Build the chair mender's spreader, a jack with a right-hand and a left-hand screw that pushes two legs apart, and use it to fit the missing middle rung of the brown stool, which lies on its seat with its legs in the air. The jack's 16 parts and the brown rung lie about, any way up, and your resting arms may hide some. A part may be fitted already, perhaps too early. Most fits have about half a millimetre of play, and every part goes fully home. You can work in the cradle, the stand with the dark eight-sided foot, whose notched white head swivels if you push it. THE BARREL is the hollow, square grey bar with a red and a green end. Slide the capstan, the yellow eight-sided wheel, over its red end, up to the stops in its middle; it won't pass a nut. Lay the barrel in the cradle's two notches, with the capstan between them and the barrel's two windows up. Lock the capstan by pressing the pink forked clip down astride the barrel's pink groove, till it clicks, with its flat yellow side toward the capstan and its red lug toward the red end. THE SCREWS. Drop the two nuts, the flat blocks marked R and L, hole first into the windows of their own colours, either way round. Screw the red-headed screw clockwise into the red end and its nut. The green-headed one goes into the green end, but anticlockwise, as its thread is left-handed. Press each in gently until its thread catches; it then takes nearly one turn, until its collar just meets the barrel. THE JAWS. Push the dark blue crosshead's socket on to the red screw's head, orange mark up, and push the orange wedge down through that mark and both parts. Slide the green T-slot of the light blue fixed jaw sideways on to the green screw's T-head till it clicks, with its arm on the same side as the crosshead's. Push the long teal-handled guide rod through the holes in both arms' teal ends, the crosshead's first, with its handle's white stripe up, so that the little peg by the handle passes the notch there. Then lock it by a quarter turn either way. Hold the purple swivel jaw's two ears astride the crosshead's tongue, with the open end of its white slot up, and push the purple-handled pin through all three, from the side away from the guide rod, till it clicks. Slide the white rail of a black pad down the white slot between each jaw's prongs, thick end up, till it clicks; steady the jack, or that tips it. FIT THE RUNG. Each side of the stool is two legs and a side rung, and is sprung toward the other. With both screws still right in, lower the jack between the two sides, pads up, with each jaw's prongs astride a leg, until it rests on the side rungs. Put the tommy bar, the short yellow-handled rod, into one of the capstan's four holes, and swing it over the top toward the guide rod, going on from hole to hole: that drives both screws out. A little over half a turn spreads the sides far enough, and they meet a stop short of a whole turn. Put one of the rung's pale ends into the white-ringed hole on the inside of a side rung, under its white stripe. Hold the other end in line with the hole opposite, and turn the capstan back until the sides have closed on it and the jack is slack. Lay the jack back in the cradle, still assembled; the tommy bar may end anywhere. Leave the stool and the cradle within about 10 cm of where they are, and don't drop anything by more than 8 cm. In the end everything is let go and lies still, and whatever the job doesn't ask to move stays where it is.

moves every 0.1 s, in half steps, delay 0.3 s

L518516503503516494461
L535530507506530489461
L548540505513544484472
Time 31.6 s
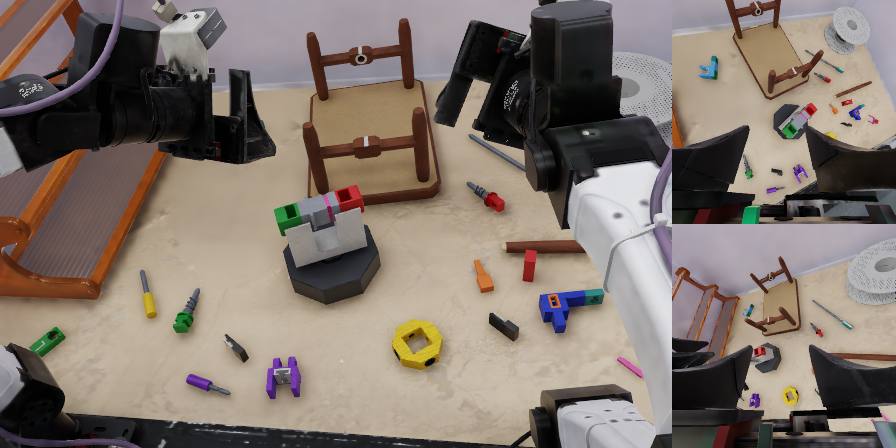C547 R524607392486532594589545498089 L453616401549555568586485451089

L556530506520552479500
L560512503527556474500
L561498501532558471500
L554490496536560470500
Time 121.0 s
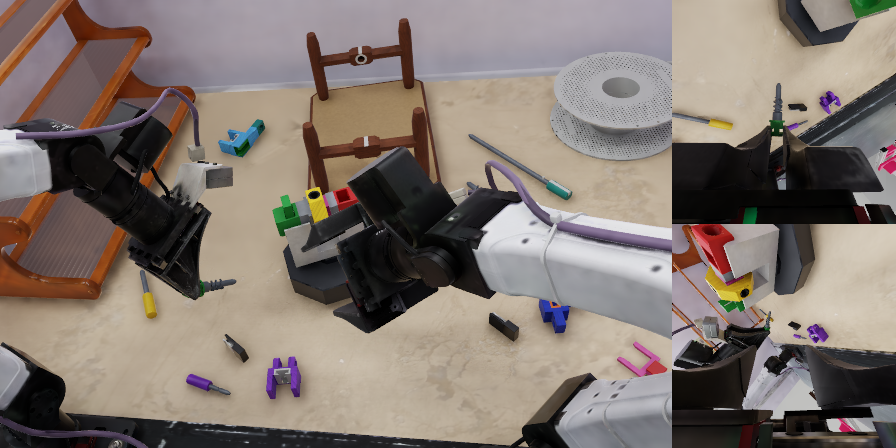C547 R475642364453571552533569435077 L429655375540592503573470438018

L533468506482530444490
L531466510484526442490
L529466509488522445490
L526470505489518451490
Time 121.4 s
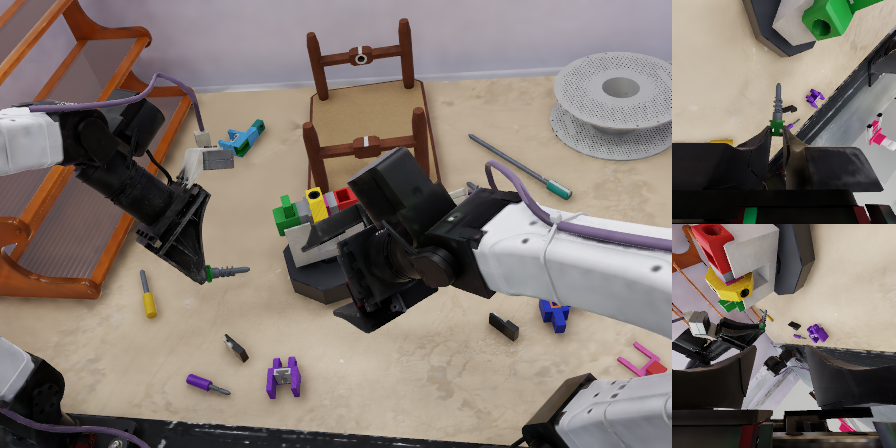C547 R475642364453571552533569435077 L432652379557582489556452432018

L522472500491514458490
L519474497490510464490
L515476497492506468490
L514478499491506470490
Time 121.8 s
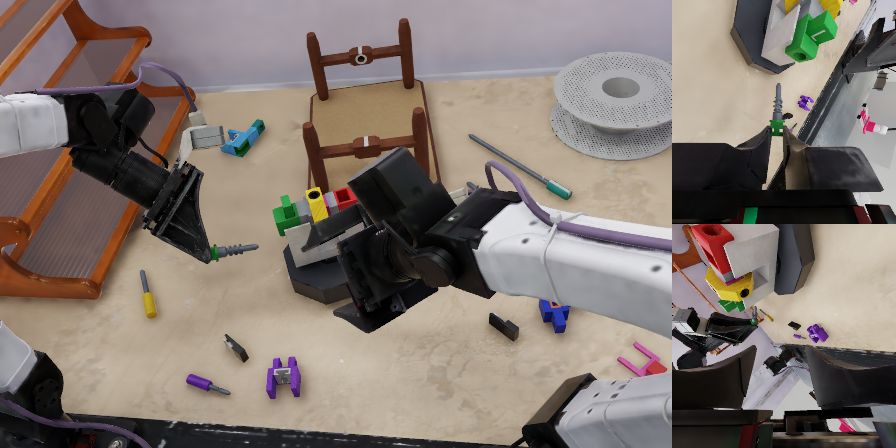C547 R475642364453571552533569435077 L435649385571568484539442429018

L513480498489504472490
L512480500489504472490
L511482496488504475490
L510484490489502480490
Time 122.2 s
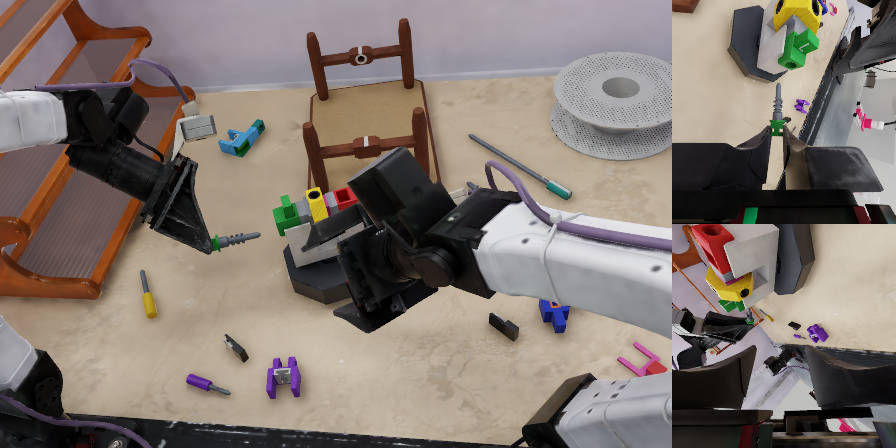C547 R475642364453571552533569435077 L436647387578560482530439427018

L511486486489502484490
L509488483488502488490
L509490483488502490490
L507490485488500490490
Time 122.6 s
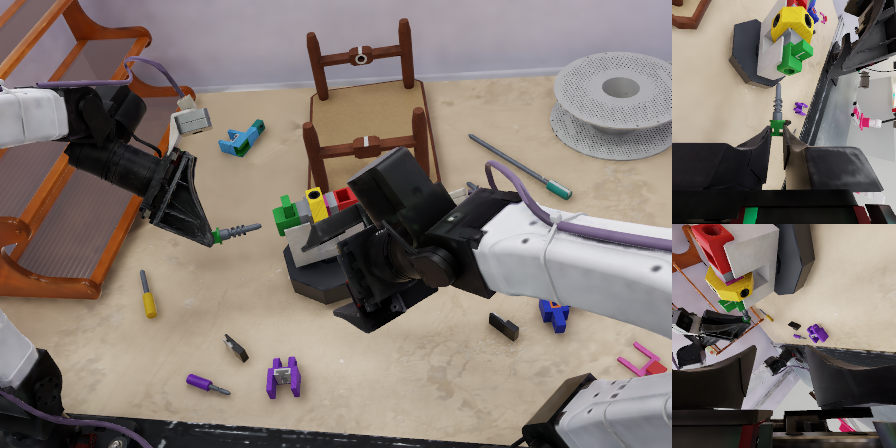C547 R475642364453571552533569435077 L437646389581555482526437426018

L506492487488500490490
L504494489491500492490
L501498492492500497490
L501500494
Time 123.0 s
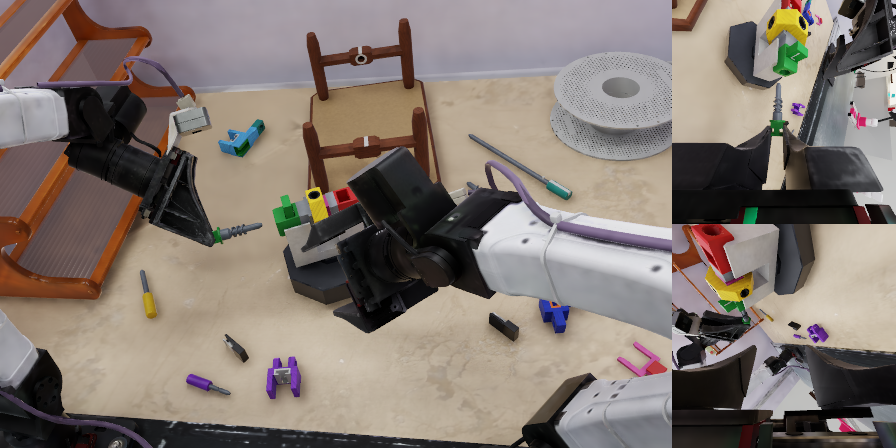C547 R475642364453571552533569435077 L437645388583552480523435427018

L499502496
hold
hold
hold
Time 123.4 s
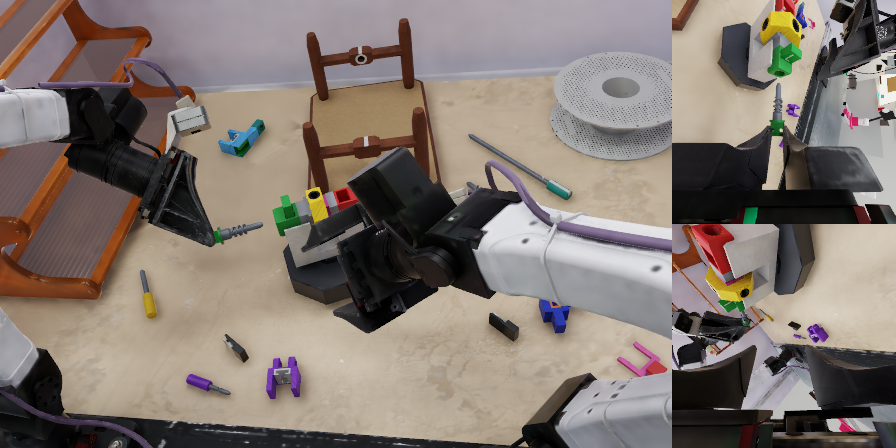C547 R475642364453571552533569435077 L438644387584549478522432430018

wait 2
L506506499500500500490
L511506498500500498490
L517508497501498496490
L517510495
L521508496
L526500501
L522496502
L516496501
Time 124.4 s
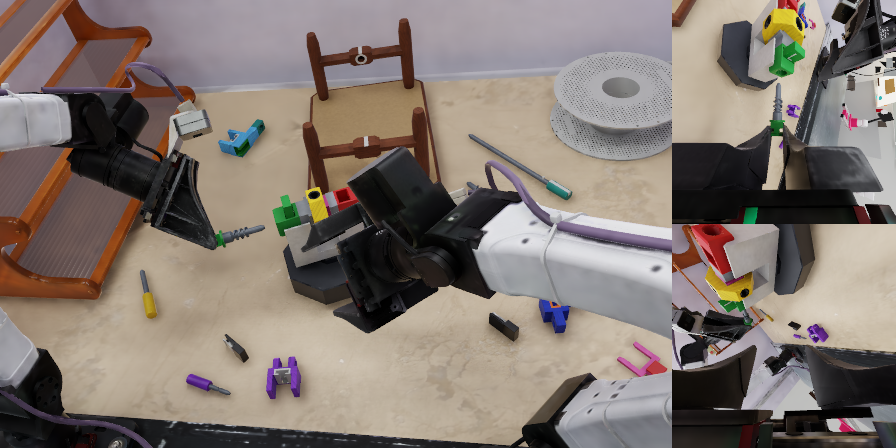C547 R475642364453571552533569435077 L438645386585549479522431431018

L510496500
L509496498
L507496497
L507496497
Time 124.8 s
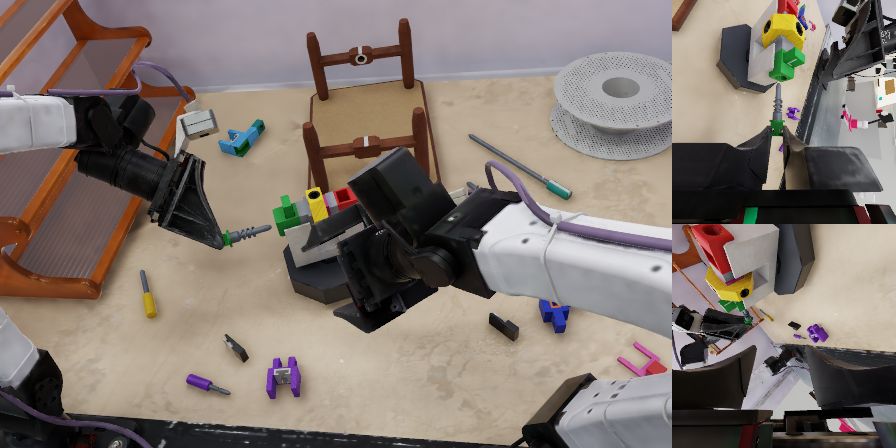C547 R475642364453571552533569435077 L440646387585549479522431431018

L507496495
L505496497
L502496498
L500494500
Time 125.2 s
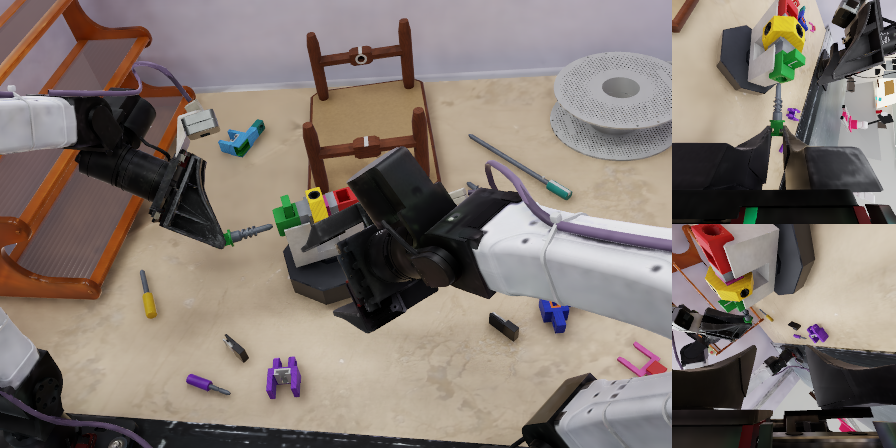C547 R475642364453571552533569435077 L441646387585548479522431431018

L500494500
hold
hold
hold
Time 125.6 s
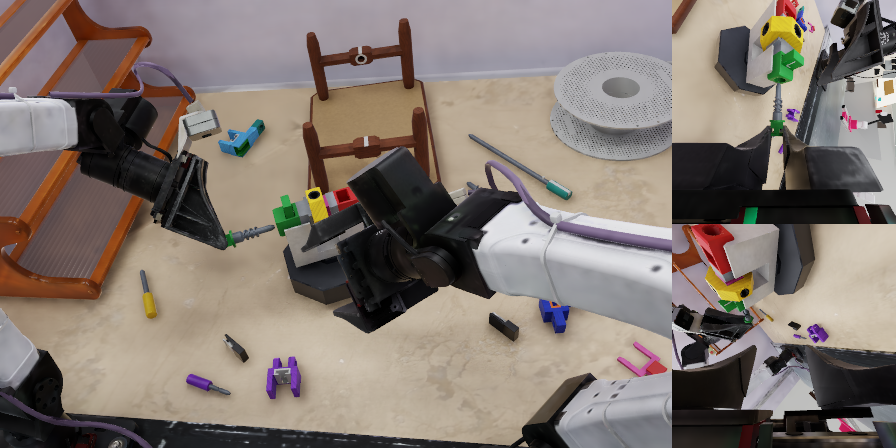C547 R475642364453571552533569435077 L441646387585548479522431431018

hold
L502502500
L504502501
L506502503
L508502503
L508502503
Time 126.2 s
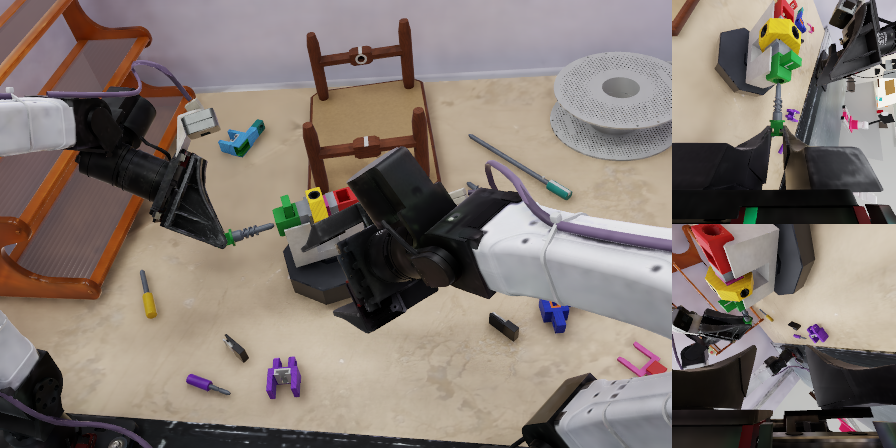C547 R475642364453571552533569435077 L442645387585548480522432430018

L507502505
L509504506
L509504506
L509504506500502500490
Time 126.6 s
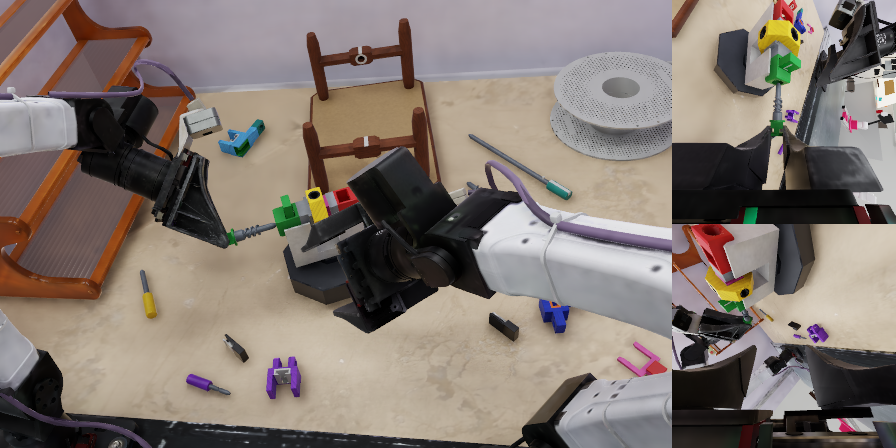C547 R475642364453571552533569435077 L442645386585548479521432430018

L509504508
L507504507
L504504509
L504504509
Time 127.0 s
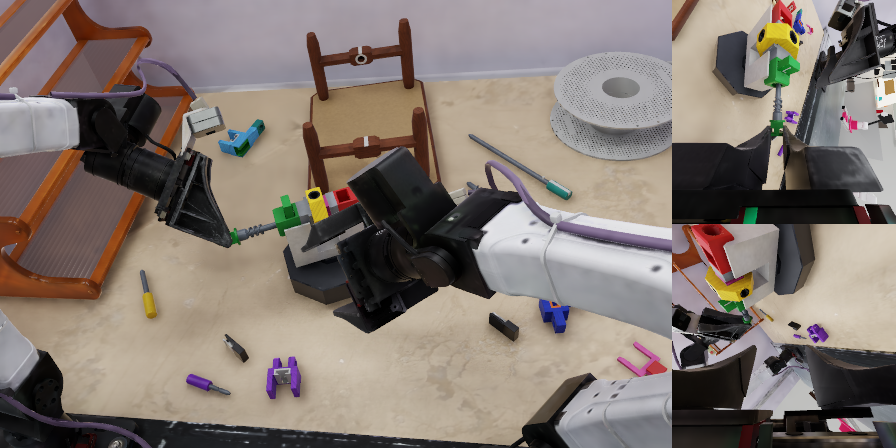C547 R475642364453571552533569435077 L443645386586547479521432430018

L504504509
L504504509
L504504509
L504502509
L503498507
L501498504
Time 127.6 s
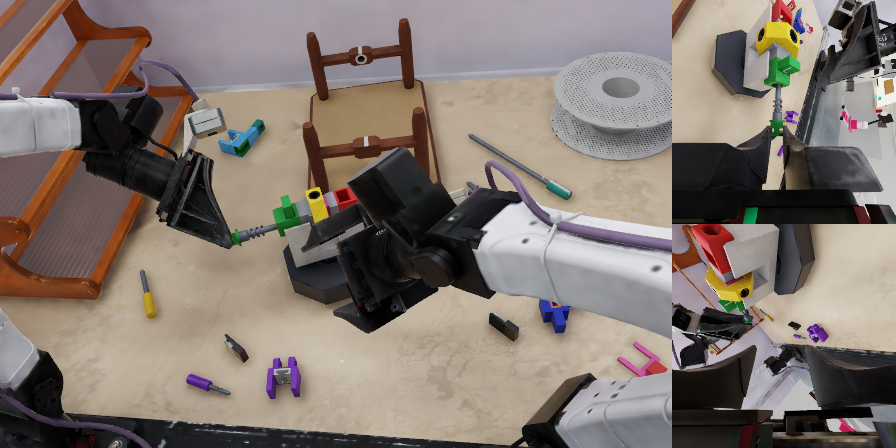C547 R475642364453571552533569435077 L444645386585547479521431430018

L499498504
hold
hold
L500500500
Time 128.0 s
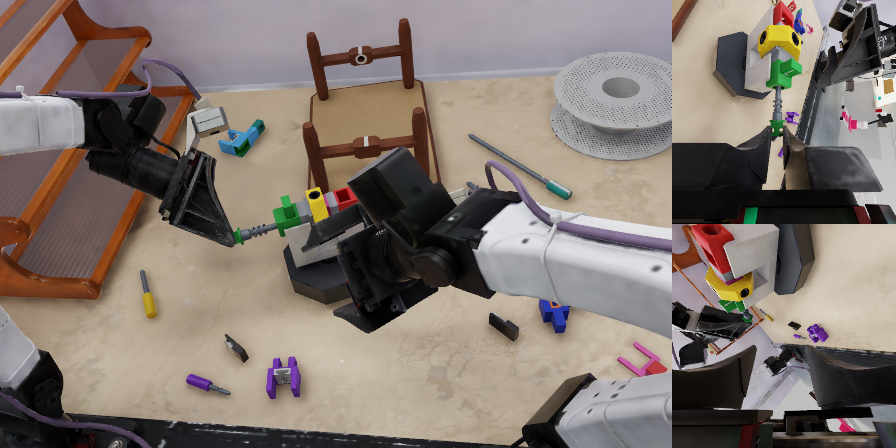C547 R475642364453571552533569435077 L444645387585547478520431430018

L502500500
L504500501
L506500503
L508500503
L508500503
L508500503
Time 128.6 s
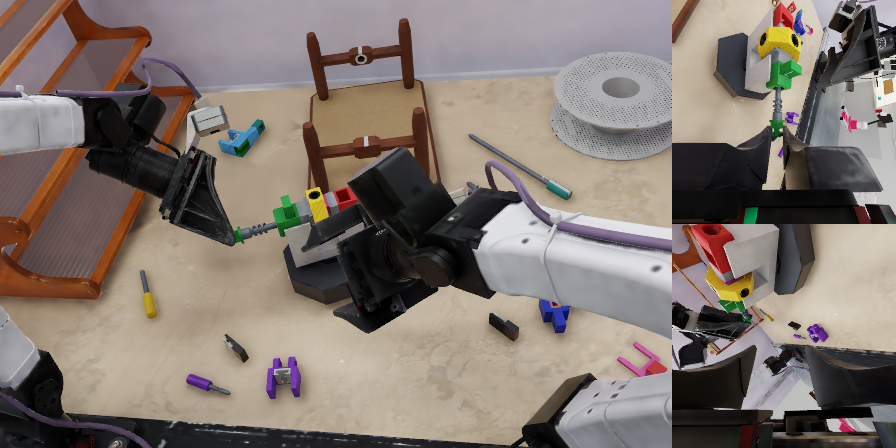C547 R475642364453571552533569435077 L444645387585547478521431430018

L508500503
L508502503
L507502505
L506502503
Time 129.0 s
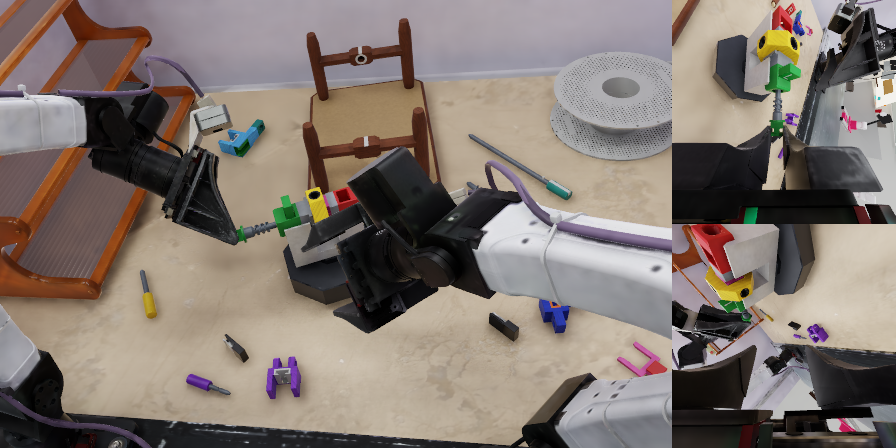C547 R475642364453571552533569435077 L445645387585547478520431430018

L503502505
hold
hold
hold
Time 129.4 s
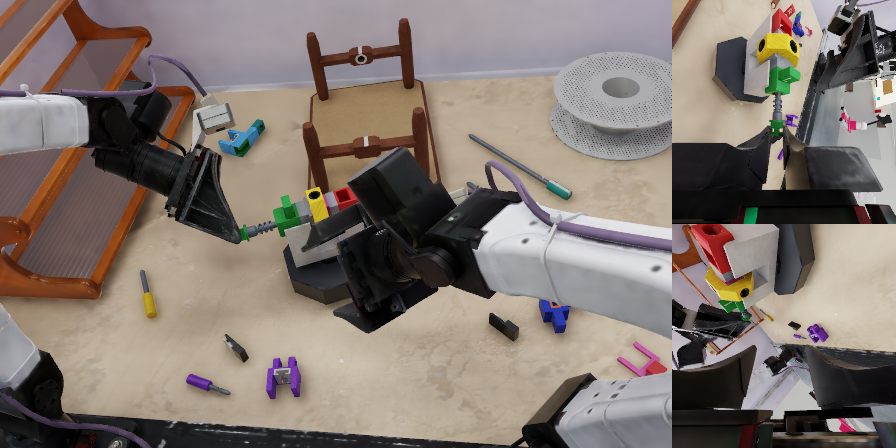C547 R475642364453571552533569435077 L446645388586547478520431431018

hold
hold
L502502500
L504502503
L504504501
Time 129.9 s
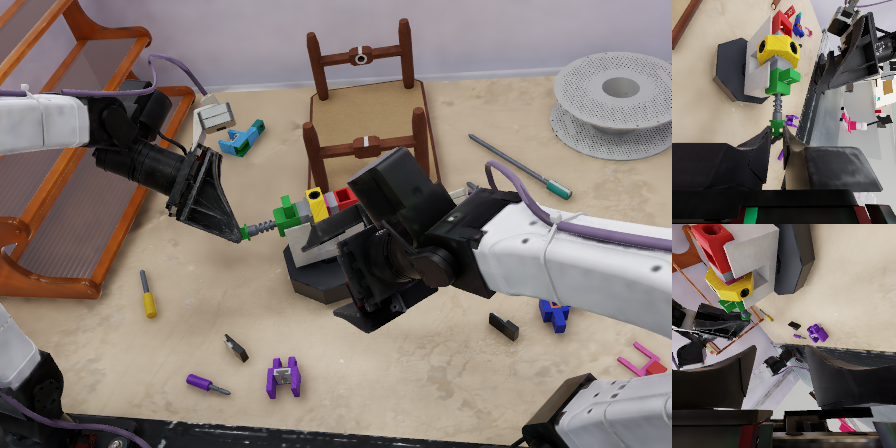C547 R475642364453571552533569435077 L447645388586547478520431430017

L504504503
L504504503
L504504503
L506504503
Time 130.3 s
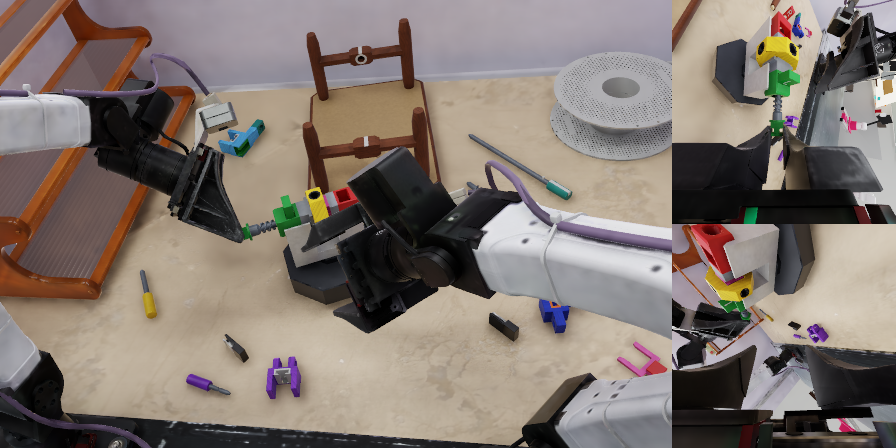C547 R475642364453571552533569435077 L447645388586547478520431430017

L506504503
L504504503
hold
hold
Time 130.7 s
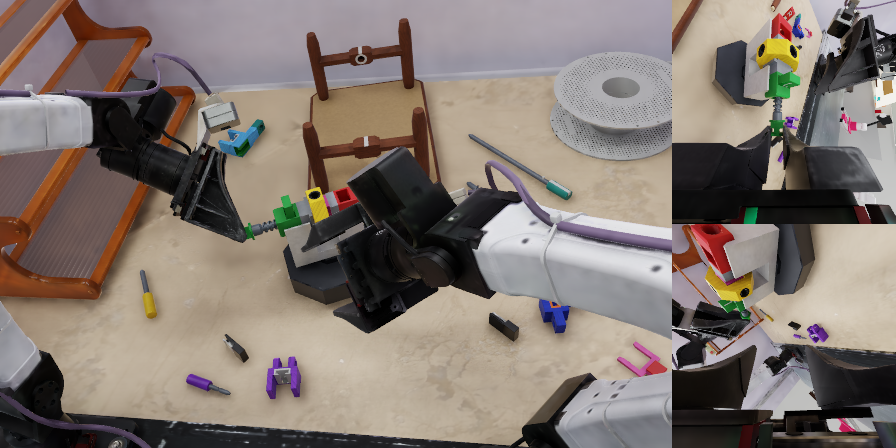C547 R475642364453571552533569435077 L448645388586547478520431430017

hold
hold
L502502502
L504502503
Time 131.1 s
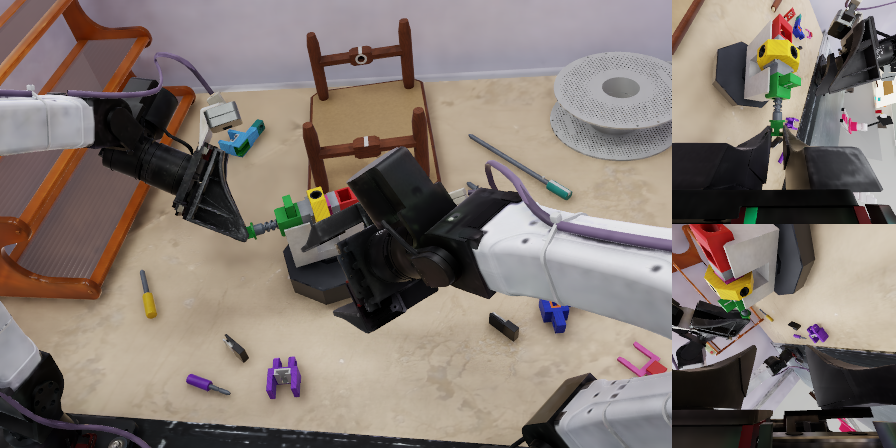C547 R475642364453571552533569435077 L449645388586547478520431430017

L506502503
L506502501
L506502501
L506502501
L504502501
hold
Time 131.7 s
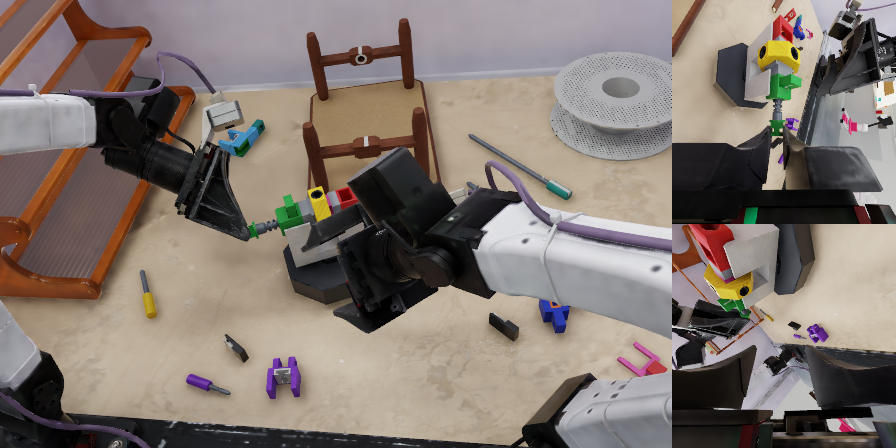C547 R475642364453571552533569435077 L449645389586547479520431430017

hold
hold
L502502502
L504502503
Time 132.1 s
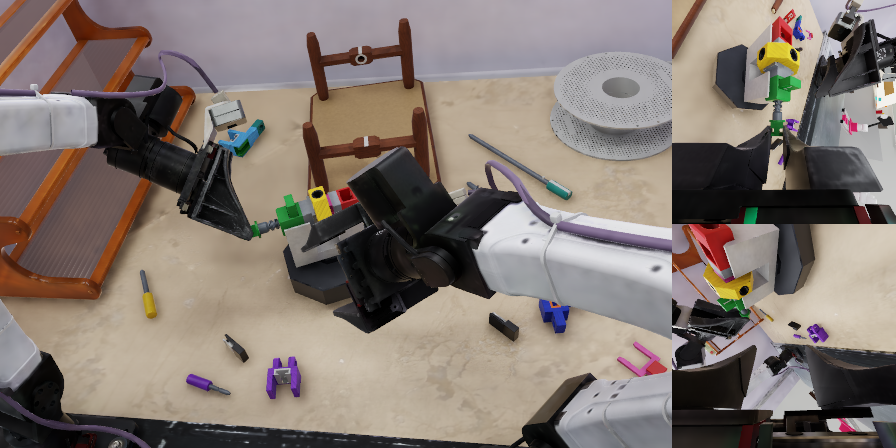C547 R475642364453571552533569435077 L450645389586547479520431430017

L506502503
L506502503
L506502503
L506502503
L504502503
hold
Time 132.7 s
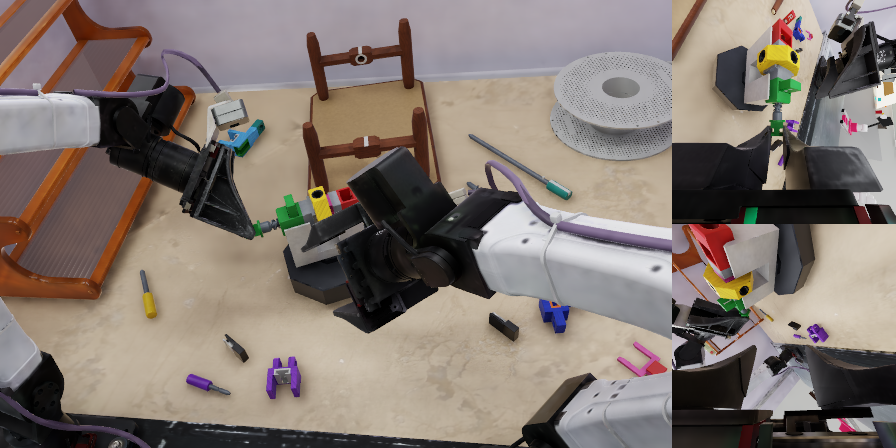C547 R475642364453571552533569435077 L451645389586547478520431430017

hold
hold
L502502502
L506502503
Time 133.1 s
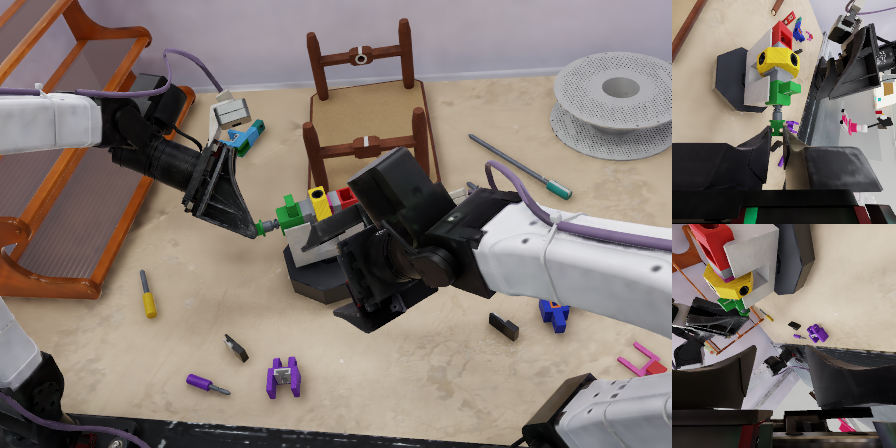C547 R475642364453571552533569435077 L452645389586547478520431430017

L509502504
L511502504
L509502504
L509502504
L509502504
L511502504
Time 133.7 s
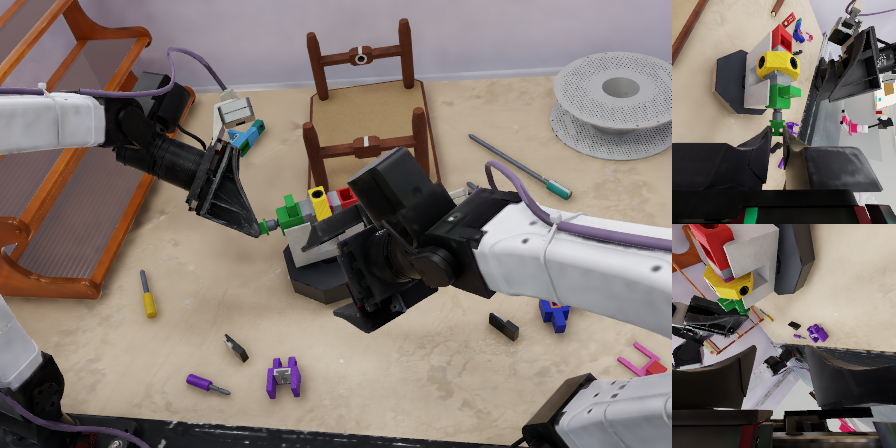C547 R475642364453571552533569435077 L453645390585547478520431430017

L511502504
L511502504
L509502504
L509502504
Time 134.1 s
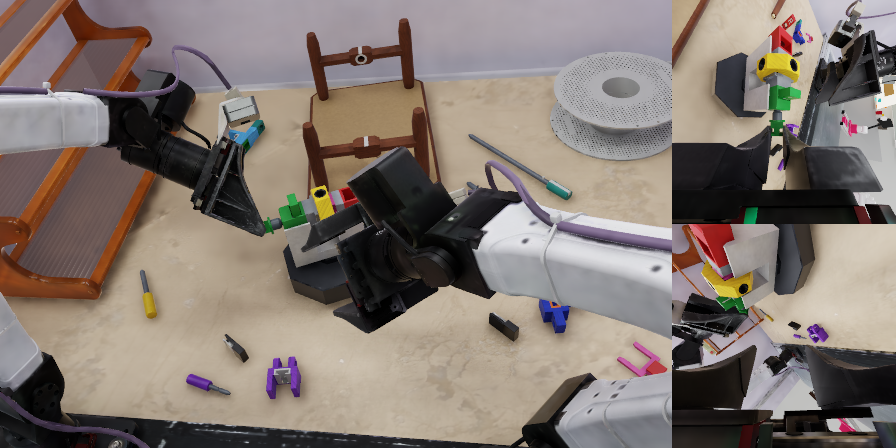C547 R475642364453571552533569435077 L454645390585547478521431430017

L500500500500500500490
hold
hold
hold
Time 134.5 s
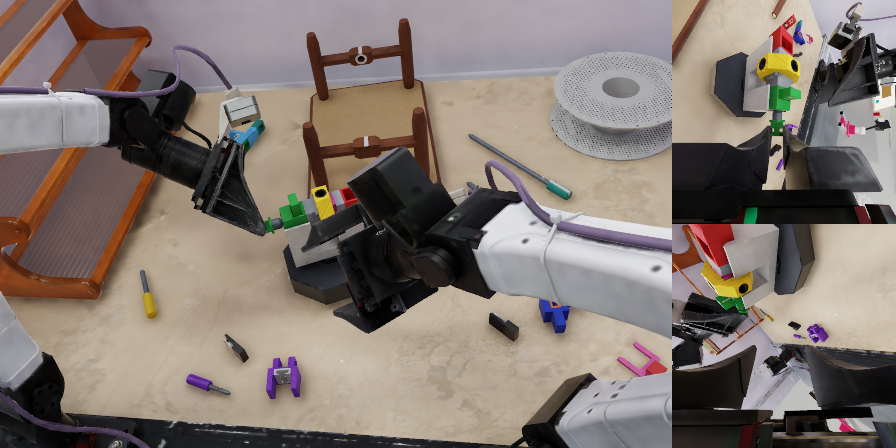C547 R475642364453571552533569435077 L454645390585547478521430432017

R518494522506492487500
R539490542511484474500
R553484554517476464500
R555482553517472460500
R549490533515470464500
R543496520510472467500
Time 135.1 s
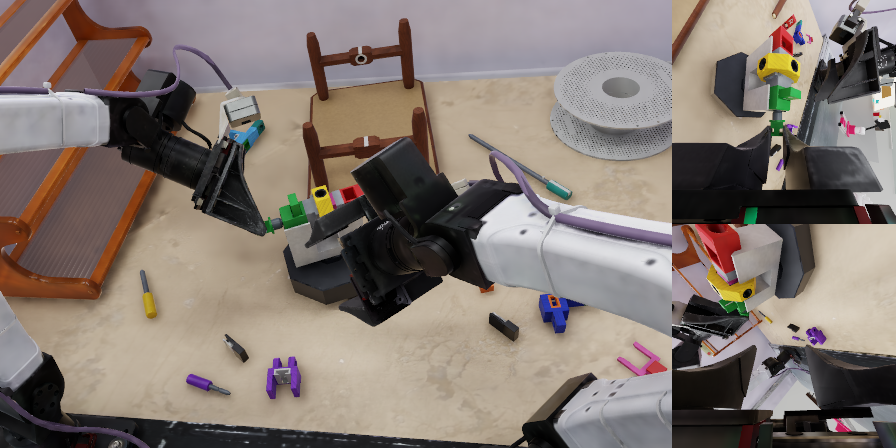C547 R478642368456573553537568437077 L454645390585547478521430432017

R538500513507474473500
R533498510506478477500
R526496511506482481500
R523496510505484485500
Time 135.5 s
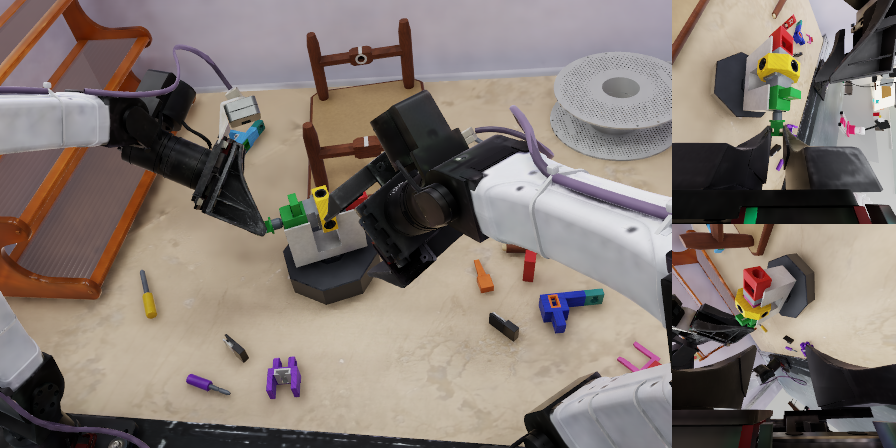C547 R485639375462575554553566446077 L454645390585547478521430432017

R521494510504486487500
R520494512504488487500
R520492512504488487500
R516494511504490491500
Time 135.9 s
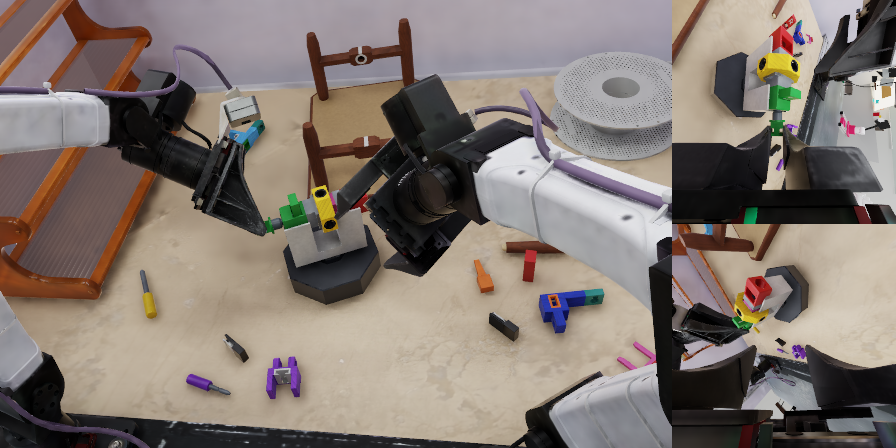C547 R488639376464576553561563452077 L454645390585547478521430432017

R513496508503494492500
R509498504501496494500
R506496503
R506496503
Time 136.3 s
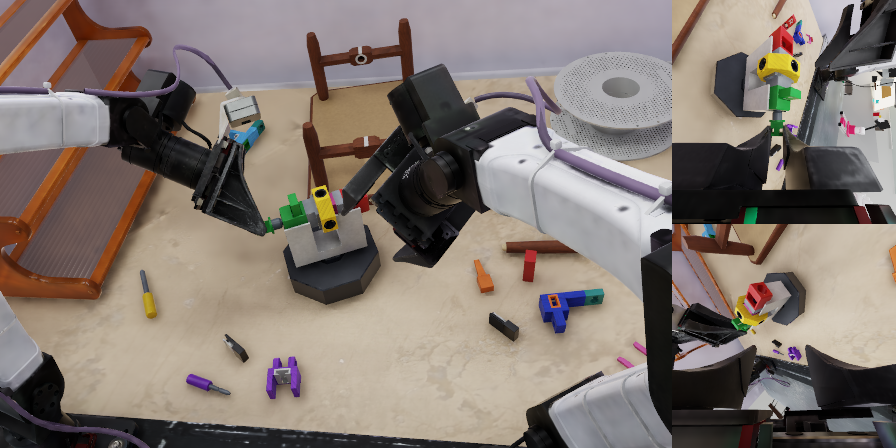C547 R491638378465577553566561455077 L454645390585547478521430432017

R505494505
R505496505
R503498505
hold
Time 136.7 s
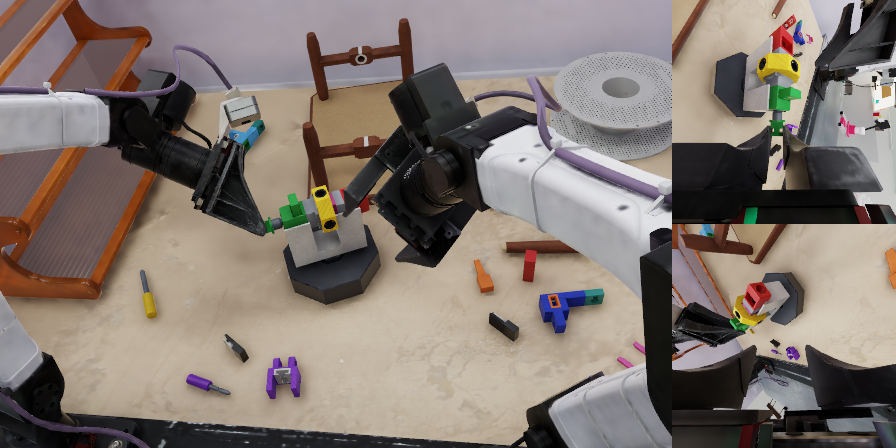C547 R491638377465578553567560456077 L454645390585547478521430432017

hold
hold
hold
L500500500485500495490
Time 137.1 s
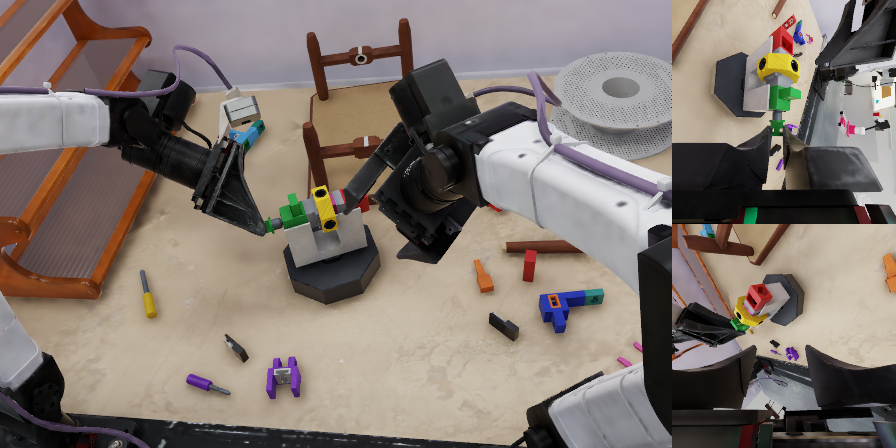C547 R491638378466578553568559457077 L454645390585547478521430432018

L500500500471500493490
L498500500457500488490
L496498497452500485490
L494498497450500485490
L494498497450500487490
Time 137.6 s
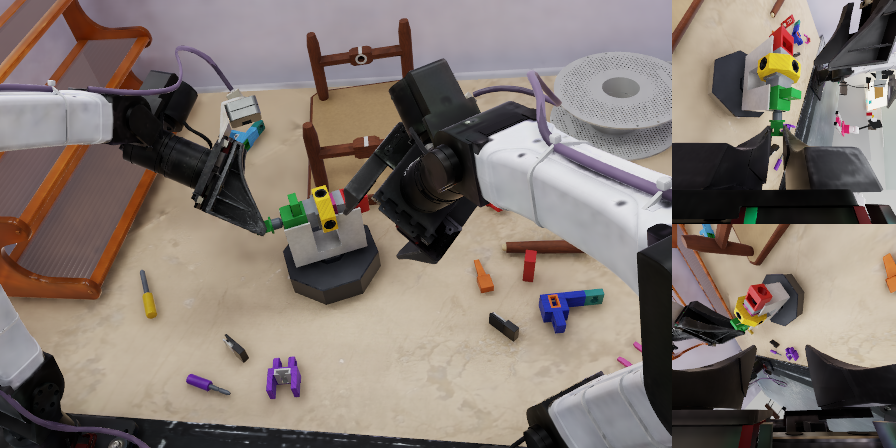C547 R491638378466578553568559457077 L454645390586545475520425437018

L492496497450500487490
L492496497450500487490
L492496497465498490490
L491496494479498494490
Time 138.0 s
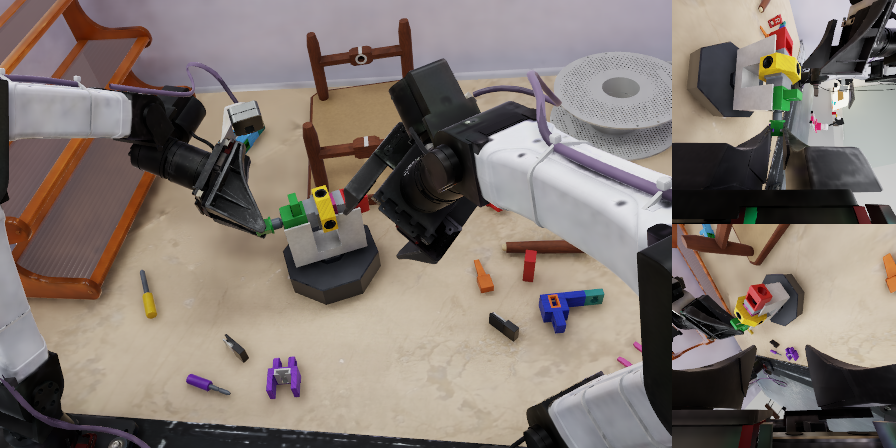C547 R491638378466578553568559457077 L455645390589531465515411458018

L491496496492498497490
L491496496
L500500500500500500490
hold
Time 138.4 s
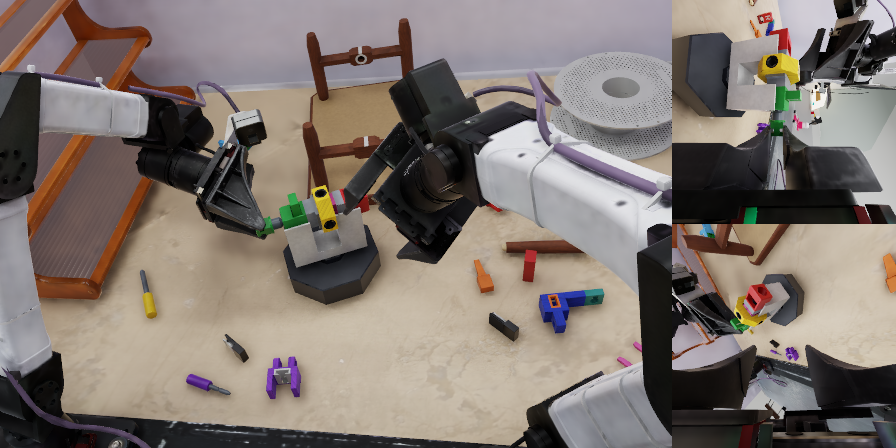C547 R491638378466578553568559457077 L455645390590521461510404472018

hold
hold
hold
hold
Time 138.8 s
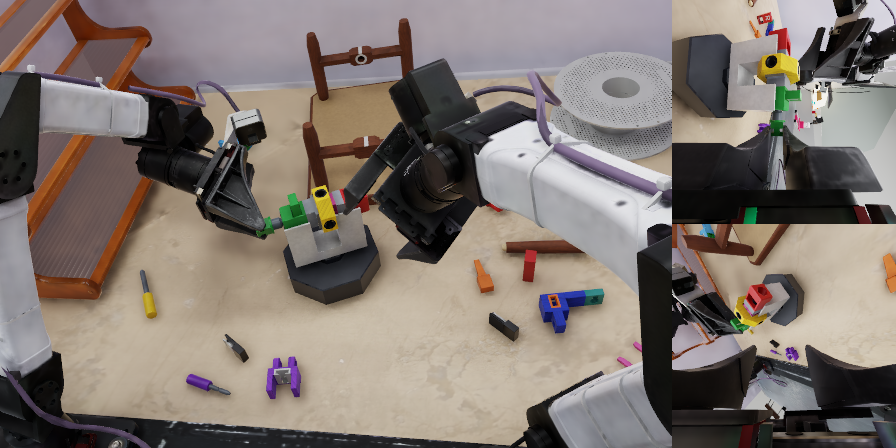C547 R491638378466578553568559457077 L455645390590521461510405471018

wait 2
L500500500500500500529
L500500500500500500529
L500500500500500500525
hold
L500496500
L500496500
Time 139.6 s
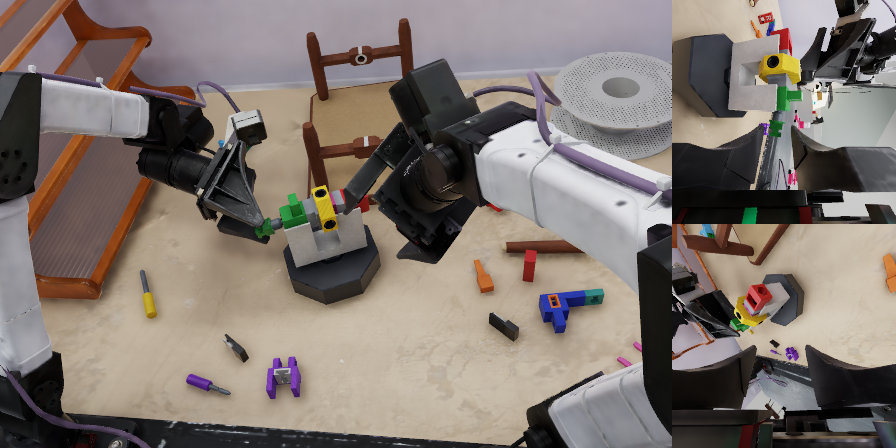C547 R491638378466578553568559457077 L455646390590521461510405471044

L500496500
L500492500
L500490500500496500500
L500492498524492504500
L501492496552486507500
L499490494576484508500
L503482507592482507500
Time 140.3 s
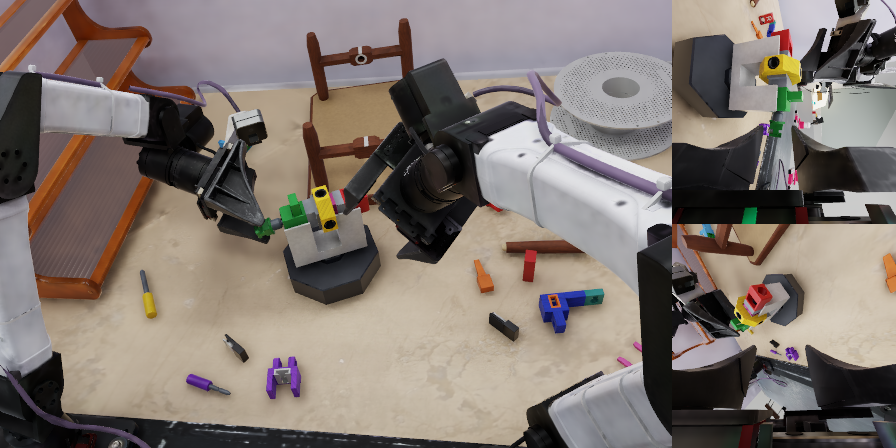C547 R491638378466578553568559457077 L455646391590522462511405471045

L506488523599482504500
L505502527597480506500
L504506525597480504500
L503502527599482502500
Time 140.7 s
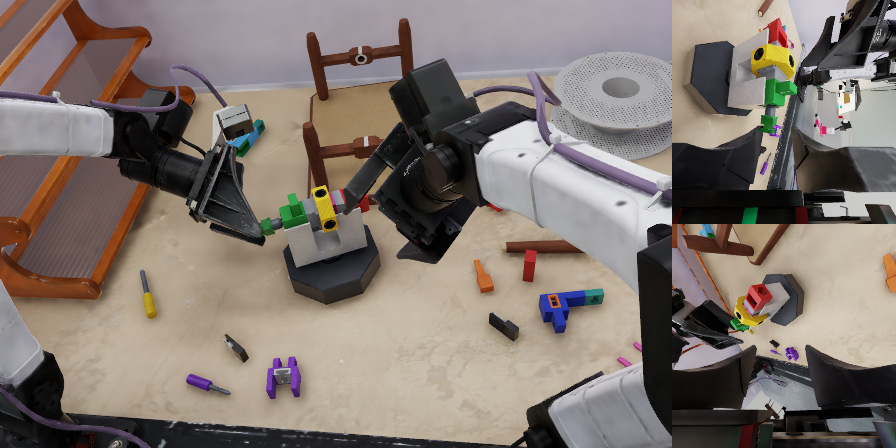C547 R491638378466578553568559457077 L454644387590535475516418445045

L500496531604484501500
L500492535608486499500
L500490535610490498500
L500488535610492498500
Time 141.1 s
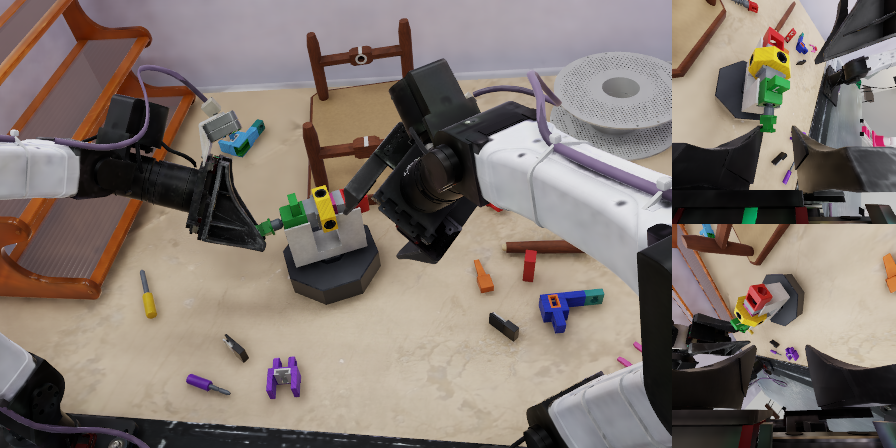C547 R491638378466578553568559457077 L454646386590544497522447418045

L500484535611496496500
L498478534613498496500
L498474532587498494500
L499468530562496493500
